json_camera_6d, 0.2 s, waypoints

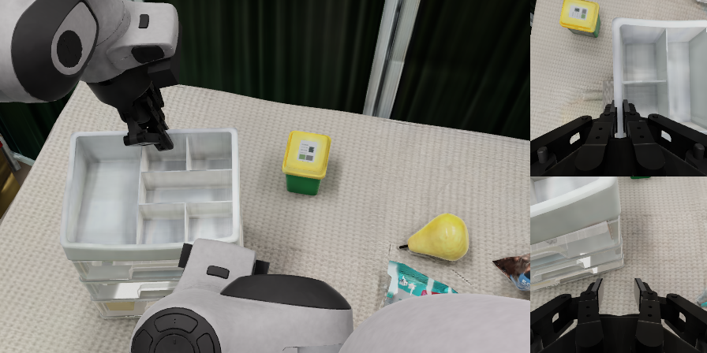R -50 173 770, 5 13 99, 97 22 -8, 36. L -136 -53 803, 25 54 80, 3 83 -56, 6. Camera 869, 0 -57 -82
{"right": {"position": [-0.050, 0.173, 0.770], "rotation": [0.223, -0.968, 0.116, 0.974, 0.216, -0.075], "gripper": 0.036}, "left": {"position": [-0.136, -0.053, 0.803], "rotation": [0.967, -0.168, -0.194, 0.030, 0.826, -0.563], "gripper": 0.006}}

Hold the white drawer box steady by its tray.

{"right": {"position": [-0.096, 0.185, 0.784], "rotation": [0.088, -0.996, 0.026, 0.996, 0.087, -0.018], "gripper": 0.036}, "left": {"position": [-0.136, -0.053, 0.803], "rotation": [0.967, -0.168, -0.194, 0.030, 0.826, -0.563], "gripper": 0.000}}
